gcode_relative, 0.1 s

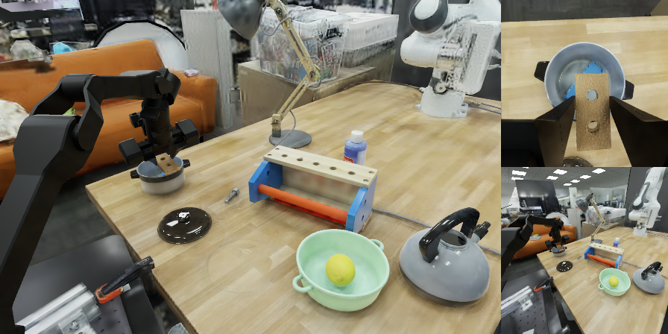R 466 356 94, 18 41 -89, 97 -24 9, 38. Camera 96 -318 471, 63 61 -49, 68 -74 -5

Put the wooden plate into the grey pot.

G91 G1 X0.5 Y6.9 Z0.3 A1.1 B0.5 C-3.2 S33.2
